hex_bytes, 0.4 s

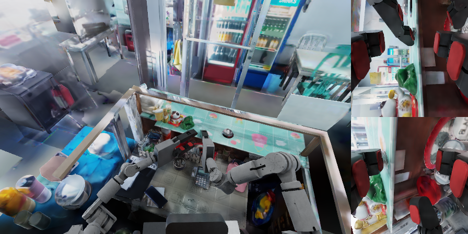R 198 1020 763, 1 53 85, -3 85 -53, 106. L 124 950 728, 81 10 57, -11 99 -3, 106. Camera 1241, 1 71 70, 100 -1 0

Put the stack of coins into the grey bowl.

8008008008008008000078F972FB07805809803000
